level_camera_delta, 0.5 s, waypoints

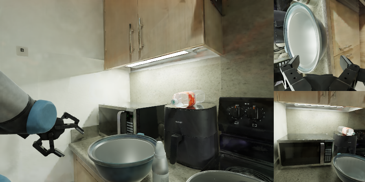R -239 184 486, 60 71 37, -59 70 -40, 85. Camera 381, 0 0 100, 100 2 0

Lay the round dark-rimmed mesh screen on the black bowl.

done
